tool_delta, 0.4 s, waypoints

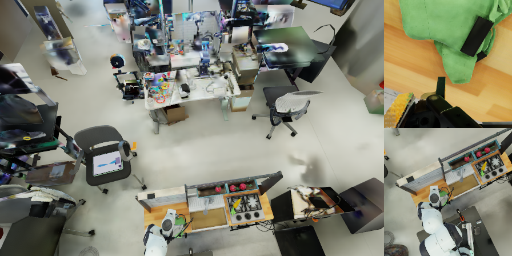R -172 1759 154, -2 98 20, -85 9 -52, 66. Camera 1851, 0 86 50, 100 0 0

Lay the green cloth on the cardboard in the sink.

R489486509500500503501
